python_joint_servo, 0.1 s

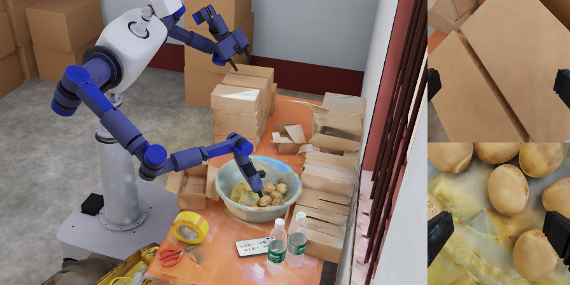R joints 2 75 19 -70 54 66 12, 591 -122 83, 29 23 -93, 63 -78 0, 63. L joints 6 53 -56 -143 -50 125 -29, 353 422 352, 54 1 -84, -50 -80 -33, 82. Camera 923 -1533 1293, -28 78 -56, 94 34 0
right.servo_j([0.043, 1.307, 0.329, -1.217, 0.934, 1.156, 0.215])
right.gripper.move(0.063)
left.servo_j([0.108, 0.930, -0.972, -2.504, -0.878, 2.186, -0.500])
left.gripper.move(0.082)

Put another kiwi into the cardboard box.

right.servo_j([0.035, 1.307, 0.332, -1.167, 0.938, 1.086, 0.154])
right.gripper.move(0.064)
